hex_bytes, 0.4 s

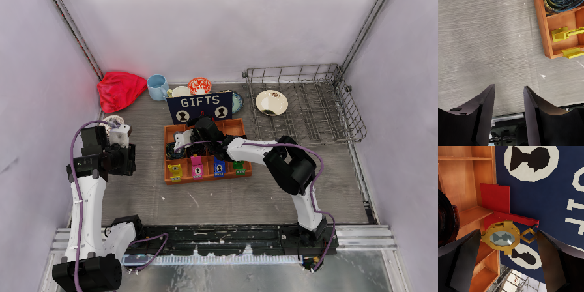R -85 857 587, -49 49 72, -7 -85 53, 68. L -325 783 373, 9 82 57, 99 0 -16, 33. Camera 978, -2 87 50, 100 2 0

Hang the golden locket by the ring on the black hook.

7BF822876800800800AE08008008008008008009E1
